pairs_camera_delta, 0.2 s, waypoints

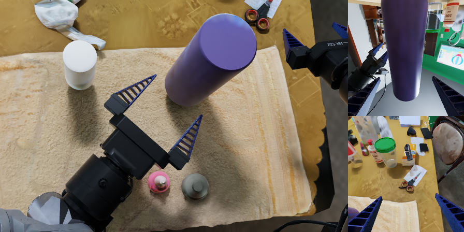R 255 -160 780, -29 -69 66, 95 -17 25, 103. L 2 -28 722, 63 -74 23, -75 -66 -4, 102. Camera 862, 21 -18 -96

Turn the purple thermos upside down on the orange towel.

L: position x=-1 y=+2 z=-5 rotation rx=-0.2 ry=+0.1 rz=+0.0 grip=+1
